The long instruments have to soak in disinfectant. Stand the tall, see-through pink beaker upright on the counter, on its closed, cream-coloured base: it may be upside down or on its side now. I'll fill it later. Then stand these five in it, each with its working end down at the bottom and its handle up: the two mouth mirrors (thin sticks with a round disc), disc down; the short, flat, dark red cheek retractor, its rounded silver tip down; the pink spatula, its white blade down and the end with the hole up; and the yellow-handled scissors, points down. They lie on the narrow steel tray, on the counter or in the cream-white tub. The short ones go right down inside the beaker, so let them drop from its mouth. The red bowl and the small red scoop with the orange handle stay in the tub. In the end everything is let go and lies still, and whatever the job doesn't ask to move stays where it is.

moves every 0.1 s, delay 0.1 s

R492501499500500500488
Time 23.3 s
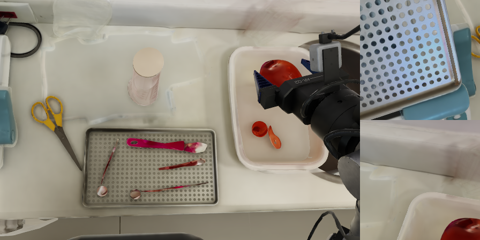C573 R569659324473557577595503531104e603661230 L415661292514583555598498478103e374608199

R485501498500499500488
R466508495500492500494
R453515493501487499500e496505499
R443518489501482499500e494507497
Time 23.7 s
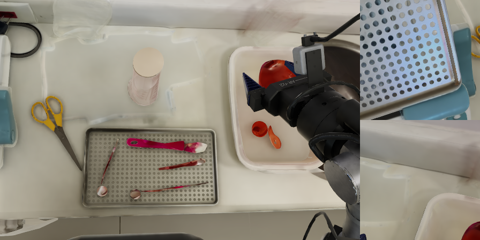C573 R560661322468557576593503538093e601663230 L415661292514583555598498478103e374608199

R441520486501479499500
R438516485502480500500
R438512484502482501500
R446509489501489501500
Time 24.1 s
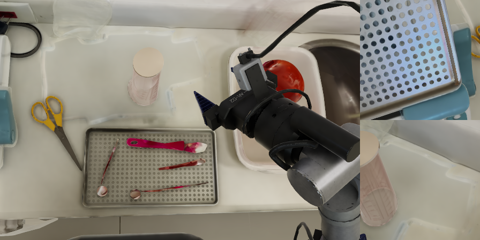C573 R535668317448555565579501562093e597667231 L415661292514583555598498478103e374608199

R455510494501495500500
R468507496
R479505497
R491502499
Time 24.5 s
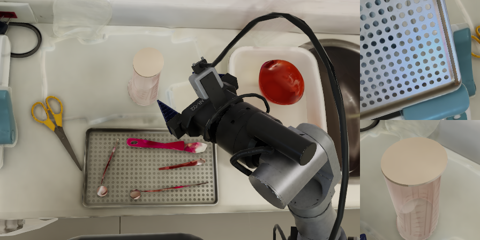C573 R520671314443554562574500568093e591670234 L415661292514583555598498478103e374608199

R496500499
hold
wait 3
R496503503
R493507507
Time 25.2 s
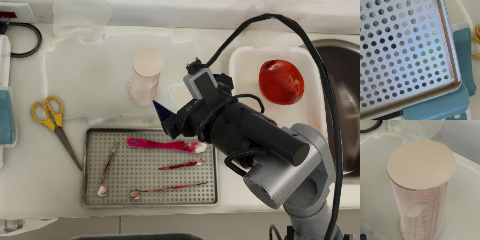C573 R518672314443554562574500568093e589671235 L415661292514583555598498478103e374608199

R486513514
R481517519
R479519520
R479519520
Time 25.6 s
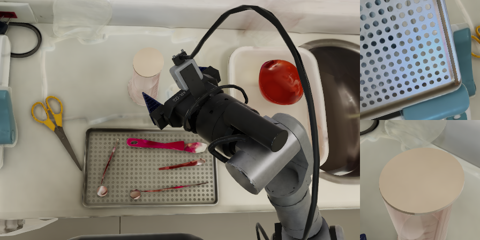C573 R513676320443554562574500568093e586672237 L415661292514583555598498478103e374608199

R482517518
R485515515
R491510510
R494506506
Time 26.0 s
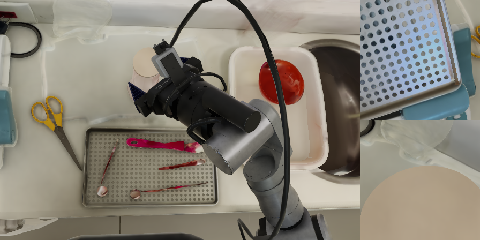C573 R505683327443554562574500568093e579674241 L415661292514583555598498478103e374608199

R497502503500500500460
R499501501500500500460
R500500500500500500470
R500500500500500500488
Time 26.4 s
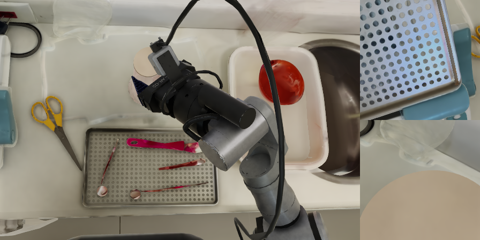C573 R504685329443554562574500568060e578674242 L415661292514583555598498478103e374608199

R500500500500500500489
R500500500500500500489
R500495500
R499489499
R496484498495503504490
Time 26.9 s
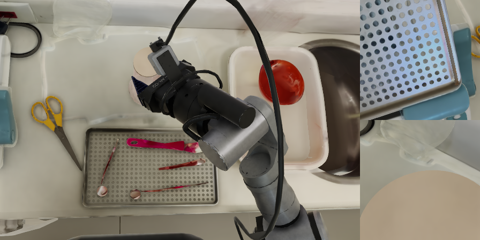C573 R504685328443555561574500568060e578674242 L415661292514583555598498478103e374608199

R495482498491505507490
R495487499484509512490
R497495501477513515490
R498501502475514515490
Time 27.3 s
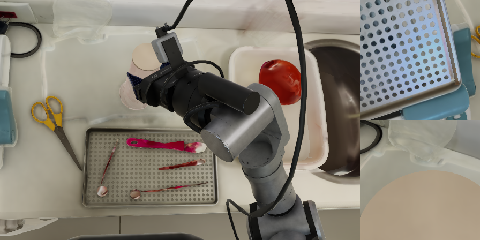C573 R502679327442559556579523557060e573672248 L415661292514583555598498478103e374608199

R499502502474515515490
R499505501473516515490
R499506502474517514490e497491512
R499509500473517512490e503490511
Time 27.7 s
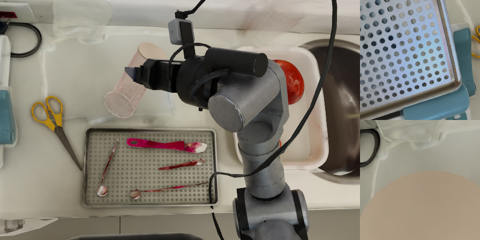C573 R501681327440567544579557521060e566670253 L415661292514583555598498478103e374608199

R501511500473517510490
R500512498473518509490
R499512498473518509490
R499512497474519508490e506491507
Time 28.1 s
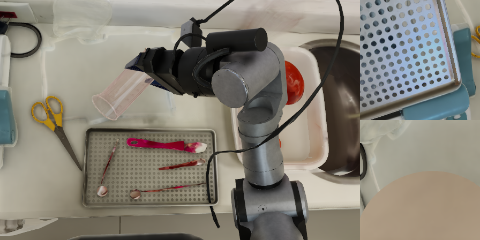C573 R500686326440573531569568474060e565667257 L415661292514583555598498478103e374608199

R500511497474519507490e511490507
R502514496474518504490
R501513495473519504490
R500511496474520504490
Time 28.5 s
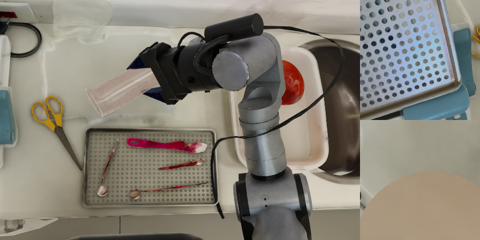C573 R500691324440578518549554431060e565664260 L415661292514583555598498478103e374608199

R500510496474520503490e506491506
R500510495474520502490e509489507
R503513496475520499490
R500511495479517499490
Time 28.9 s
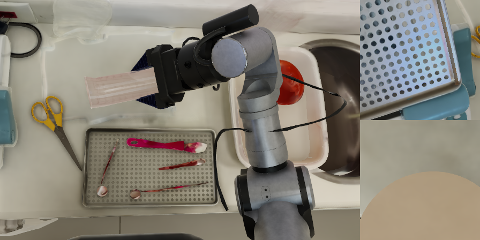C573 R500696322441581505522522405060e565661263 L415661292514583555598498478103e374608199

R498510496482515499490
R498510498489509499490e505495503
R498511500496503500490e509496501
R502509500
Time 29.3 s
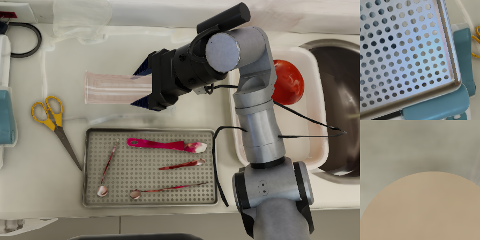C573 R499701321442582497505500400060e564660264 L415661292514583555598498478103e374608199

R501503499
hold
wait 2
R501502501
R500504501
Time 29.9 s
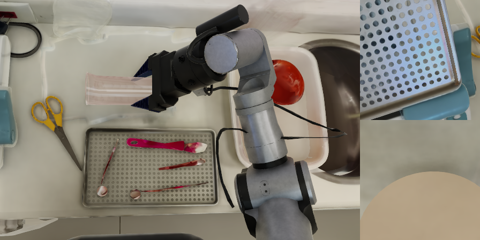C573 R499702321443582497504500400060e565660264 L415661292514583555598498478103e374608199

R500506500
R500505499
R500505499e506498500
R499504500e507497501
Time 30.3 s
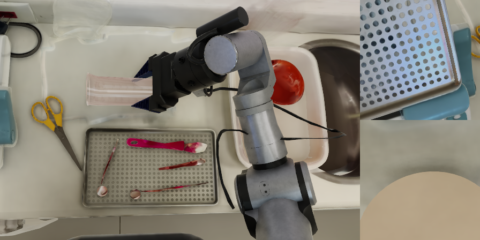C573 R499704321442582497504500400060e566660264 L415661292514583555598498478103e374608199

R502505500
R500503500
R500504500
R500504500
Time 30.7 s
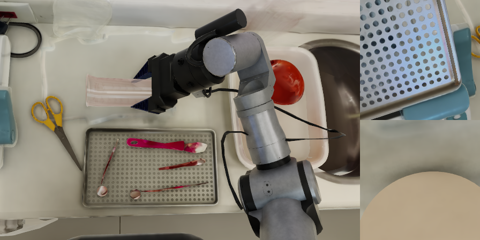C573 R499705321443582497504500400060e567660264 L415661292514583555598498478103e374608199

R500505500
R500505500
R500505499
R500505499
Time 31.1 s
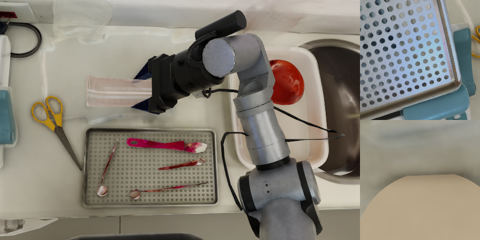C573 R499707321442582497504500400060e567660264 L415661292514583555598498478103e374608199

R500500500
hold
hold
hold
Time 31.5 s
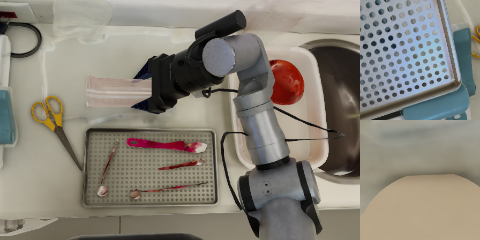C573 R499706321442582497504500400060e567660264 L415661292514583555598498478103e374608199

R500501500501500500533
R500500500501500500533
R499500500500500501523
R499500501500500500505
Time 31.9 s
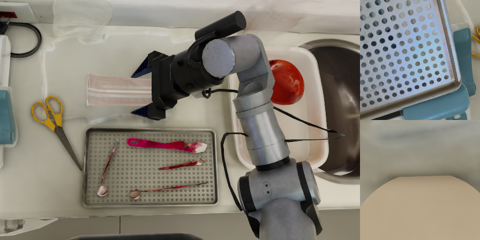C573 R500707321443582498504500400089e567660263 L415661292514583555598498478103e374608199

hold
hold
hold
hold
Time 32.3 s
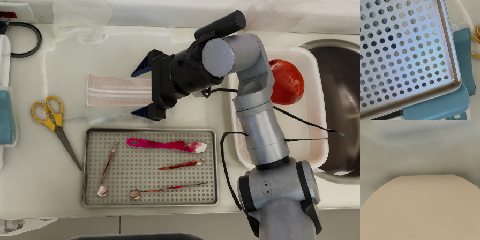C573 R499707321443582498504500400091e567660264 L415661292514583555598498478103e374609200

hold
Le498514504
Le497528509
L502499501e498534512
Le499536514
L500504498e501538516
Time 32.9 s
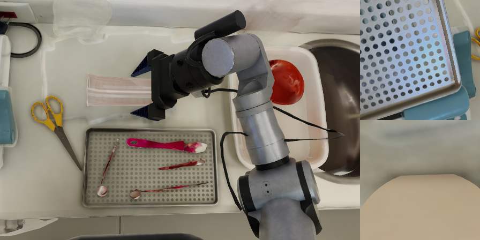C573 R499707321443582498504500400091e567660264 L415660293514582556598498478103e373616202

L500508497e503541519
L503505498e506543524
L504503500e509543527
L505502501e511543528
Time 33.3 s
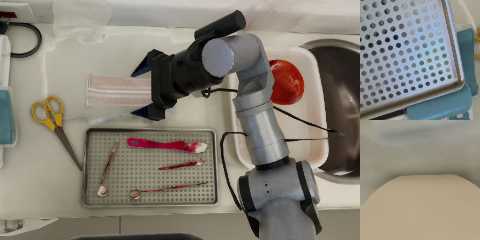C573 R499707321443582498504500400091e567660264 L414660292513582555598498479103e374629206

L505502500e513539528
L504501501
L504501501
L502502500
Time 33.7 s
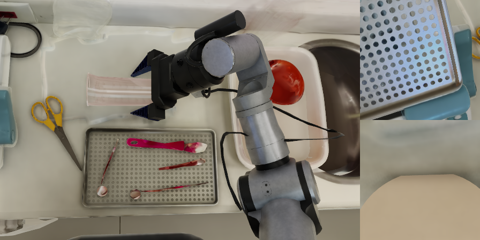C573 R499707321443582498504500400091e567660264 L414661292514582555598498478103e376638212

hold
hold
hold
hold
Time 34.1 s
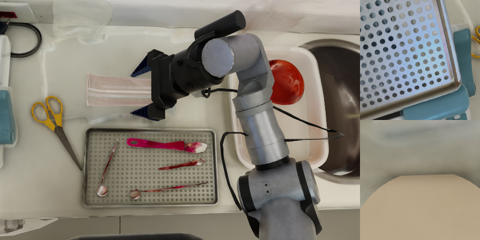C573 R499707321443582498504500400091e567660264 L415661292514582555598498478103e377640214

hold
hold
hold
hold
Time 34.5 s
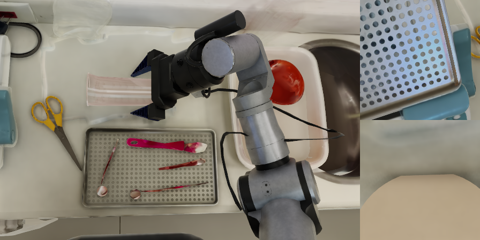C573 R499707321443582498504500400091e567660264 L415661292514583555598498478103e377640215

R505493500 L505496502500500500489
R509487500 L511492504500499499489
R517468501 L523486510497495496493e492458513
R521453501 L533482514494491492500e492439520
R525443503 L532486515491485489500
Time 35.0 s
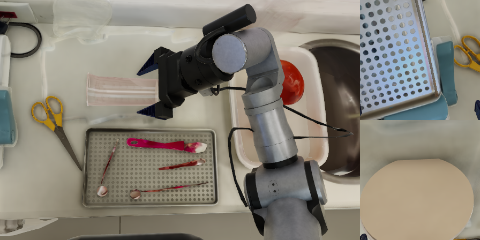C573 R503701320443582496505499400091e569658264 L421658295515583554598494482093e376633218

R527440501e528469509 L532489516488481487500
R532440501506499499500e534465505 L533493517487479486500
R536445499510497496500 L534495518487477486500
R539450496516493492500 L538501517486477486500e524498545
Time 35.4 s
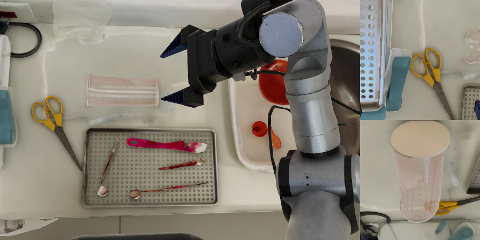C573 R516674320444583500506504400091e582645267 L436653302518589543594472517092e380616234

R542452498522491490500 L540503518486476487500e526497541
R546458497524490488500e541466483 L541508518485476488500
R550463495524490486500e545464476 L542512518484476489500
R555475494523490482500 L543517517483474489500
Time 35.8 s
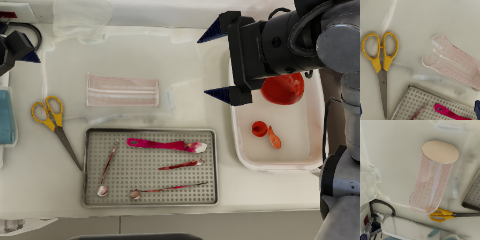C573 R535656319455587520522532408091e595634262 L453656310523593530574463556092e391617252

R555480495522489482500 L543520517483474490500e532502527
R555488496521489481500 L541524515483474492500e532501524
R554493497521489479500e534477453 L539526515483473493500
R544501498517491480500e529477455 L538528513482473494500
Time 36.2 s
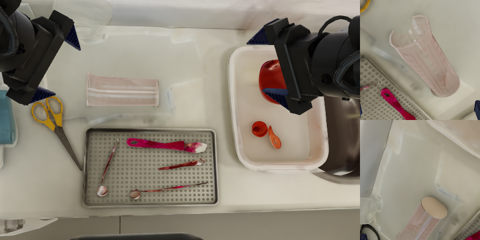C573 R555649318472587540544549425091e608627252 L469664316526595518544472585092e403619263

R536507499513493482500 L535529512481472495500
R519510502507496490500 L529530508485476496500
R507509504503499496500 L522530506488481497500
R502505503e502496496 L510523501492490499500
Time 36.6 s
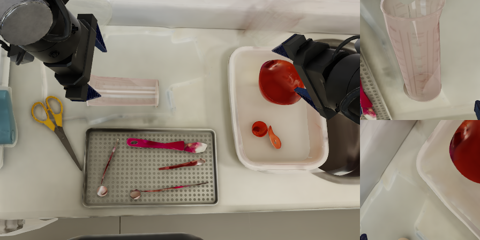C573 R570651319487582556563550441091e616622238 L485677320530595504503495600092e418625271

R500502499e502493496 L501516498497496500500
L499508499
L499503499
hold
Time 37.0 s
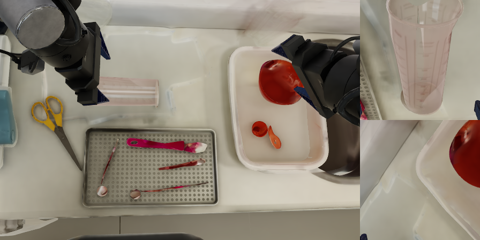C573 R570652319487582556564550442091e617621236 L486683320530595501497500600092e421628271

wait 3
L503505501
L507511502500501500500
L511523501
L512530502500502500500
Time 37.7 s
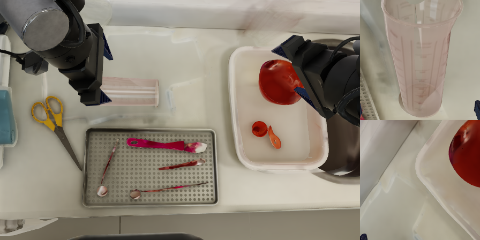C573 R570652319487582556564550442091e617621236 L488686321530595501497500600092e422630271

L511535501
L511535500
L509531499
L508526499
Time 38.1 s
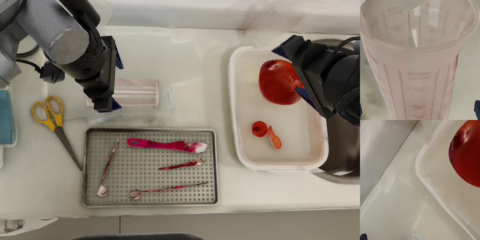C573 R570652319487582556564550442091e617621236 L493700321531595501499499600092e426636271

L505517500
L503511499
L501505500499499500460
L500502500499500500460
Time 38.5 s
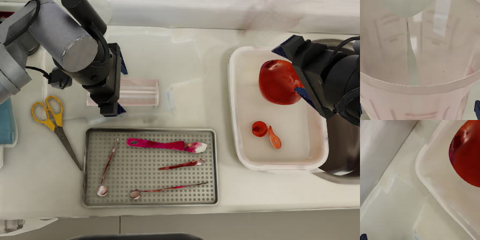C573 R570652319487582556564550442091e617621236 L495706321531595501499500600085e429639271

L500500500500500500471
L501500499500500500487
L500500499500500500488
L500500500500500500488
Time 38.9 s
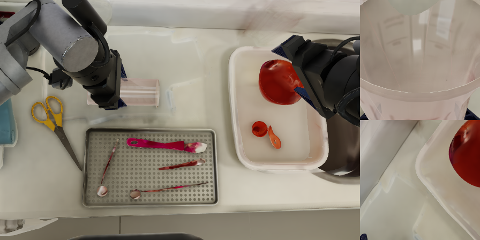C573 R570652319487582556564550442091e617621236 L495706321531595500498500600061e429639271

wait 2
L500495499
L501490498
L503487503505506499490
L505487508510512498490
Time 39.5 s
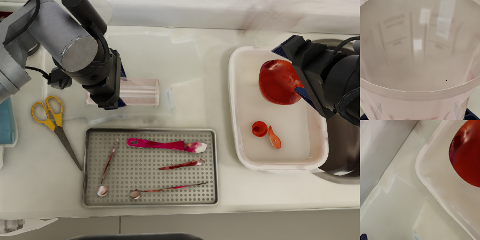C573 R570652319487582556564550442091e617621236 L495705321530595500498500600060e428638271

L506491514517517497490
L507494517521522497490
L508495516522523499490
L509494516523523500490
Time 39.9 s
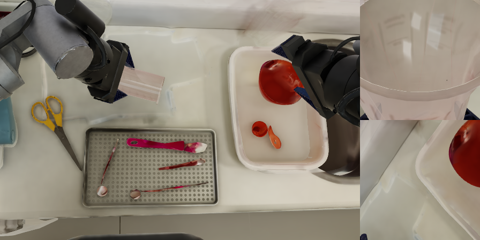C573 R570652319487582556564550442091e617621236 L497700327536592517527473592060e424638270

L511493513524523501490
L512492512525522503490
L514490509525521505490
L515488508525521506490
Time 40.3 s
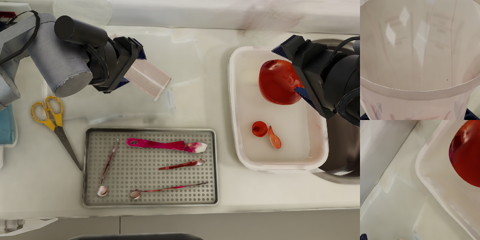C573 R570652319487582556564550442091e617621236 L502697334541583537556445562060e421639268

L516488505525521507490e496507496
L516488503526519508490e497508496
L519487498525518509490
L518487495525517511490
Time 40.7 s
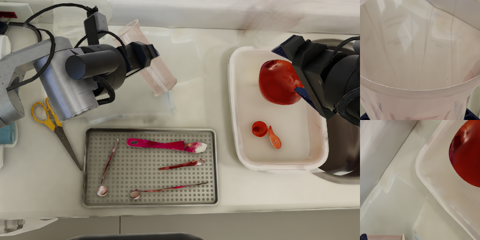C573 R570652319487582556564550442091e617621236 L508691337545571554576438519060e419641267

L518488494526515512490
L518490491525515513490
L519493486524514514490
L518494487525512514490e509515497
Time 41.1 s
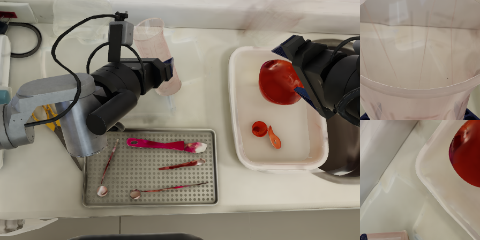C573 R570652319487582556564550442091e617621236 L515686336546556569587455479060e420642267

L520497484524511515490e513518496
L518501483523509516490
L517504485520507514490
L514508488516506512490
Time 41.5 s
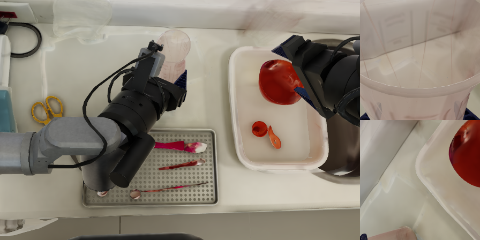C573 R570652319487582556564550442091e617621236 L522684331546539580589488456060e425648266

L508512495508503507490
L503515500
L501508502
L501503500
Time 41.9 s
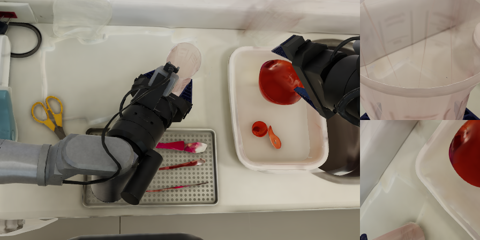C573 R570652319487582556564550442091e617621236 L525688329545534582587500452060e429651265

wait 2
L501501500
L501503500
L500504500
L500504500
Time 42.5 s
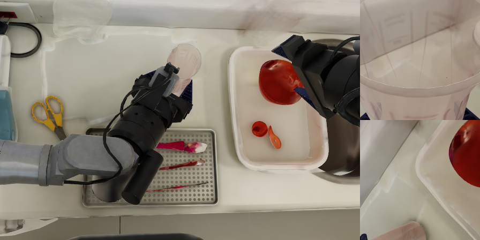C573 R570652319487582556564550442091e617621236 L525689329545534582587500452060e429652265

L500504500
L500504499
L500504499
L501504500
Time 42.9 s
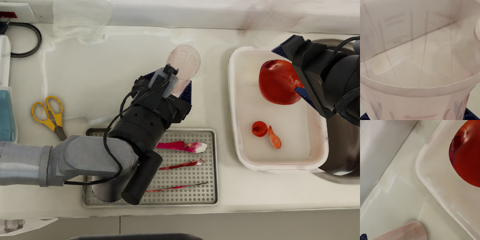C573 R570652319487582556564550442091e617621236 L525690329545534582588500452060e429652265

L500504500
L500504500
L500504500
L500505499
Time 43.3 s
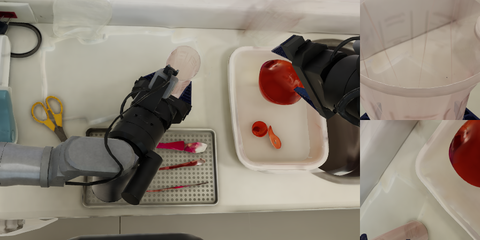C573 R570652319487582556564550442091e617621236 L525691329546534582587500452060e430653265

L500506499
L500500500
L500500500500500500490
hold
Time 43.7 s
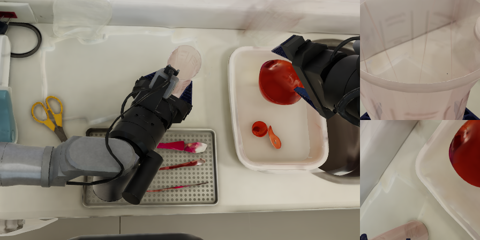C573 R570652319487582556564550442091e617621236 L526691330546533582587500451060e430653265

hold
L500501500500500500533
L500500500500500500533
L500500500500500500522
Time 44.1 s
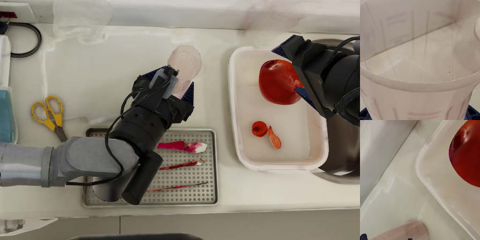C573 R570652319487582556564550442091e617621236 L526691330546533583587500452078e430653264

hold
hold
hold
L497497494
L494493489
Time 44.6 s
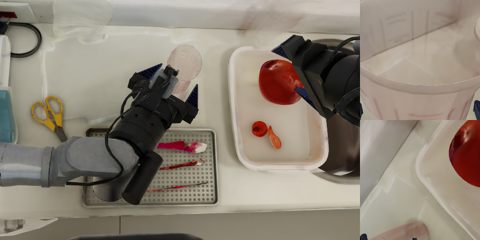C573 R570652319487582556564550442091e617621236 L525691329546533583587500452091e429653264

L488483477
L484475468
L490472464496507504500
L495472464493512509500
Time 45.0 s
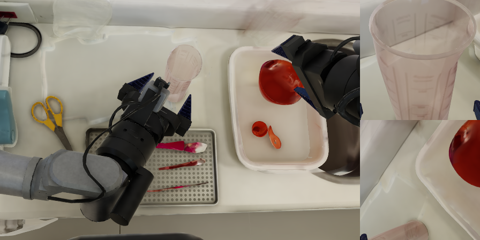C573 R570652319487582556564550442091e617621236 L520685319546536581587501450091e424650264

L501475470494515510460e486467509
L506485472493518511460e489468508
L505494469492519511460
L504498465492521511470
